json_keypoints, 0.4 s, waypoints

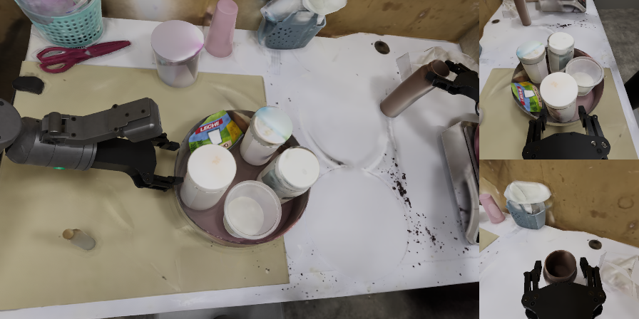R 590 -460 190, 82 46 -35, 49 -87 0, 68. L 357 182 193, 6 -83 -56, -100 -7 0, 55. Camera 161 197 695, 36 -23 -90, -10 -97 21
{"right": {"points": [491.7, -514.8, 231.0, 568.3, -421.3, 189.6, 611.4, -497.8, 189.5]}, "left": {"points": [349.1, 281.3, 259.5, 319.3, 179.2, 192.5, 394.1, 184.8, 192.7]}}

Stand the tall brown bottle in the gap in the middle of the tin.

{"right": {"points": [496.1, -512.2, 228.8, 577.8, -427.9, 187.7, 610.1, -484.5, 187.6]}, "left": {"points": [348.6, 281.2, 258.8, 319.1, 179.0, 191.7, 394.1, 184.7, 192.2]}}
